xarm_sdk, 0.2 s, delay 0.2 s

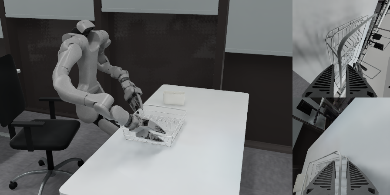R 592 -309 78, 51 64 -58, 0 -67 -74, 36. L 351 -14 82, 63 -62 -47, 60 0 80, 37. Camera 995 -1671 813, -32 88 -34, 94 34 0
right.set_servo_cartesian([591.5, -309.0, 77.8, -127.8, -19.8, -23.5])
right.set_gripper_position(256)
left.set_servo_cartesian([350.7, -13.7, 81.6, 120.6, 22.0, 57.8])
left.set_gripper_position(260)

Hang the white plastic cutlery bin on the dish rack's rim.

right.set_servo_cartesian([582.5, -319.4, 87.2, -127.7, -19.7, -23.5])
right.set_gripper_position(270)
left.set_servo_cartesian([339.8, -4.2, 89.0, 120.7, 21.9, 57.8])
left.set_gripper_position(272)
